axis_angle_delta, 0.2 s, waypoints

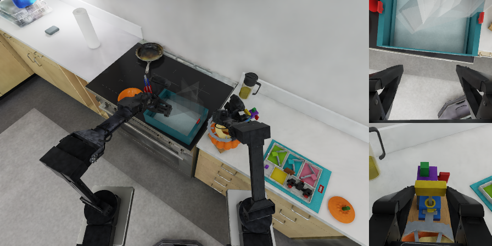R 510 -337 193, 42 -82 -38, -88 -47 4, 44. L 432 108 303, 43 -18 -88, -38 -93 0, 78. Camera -99 -23 1082, 51 2 -86, 5 -100 1

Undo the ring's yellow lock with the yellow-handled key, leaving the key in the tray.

right position: 0.3 0.0 -0.4; rotation: 0.46 -0.87 -0.17 1.1; gripper: 0.0
left position: 0.0 0.0 0.0; gripper: 7.8
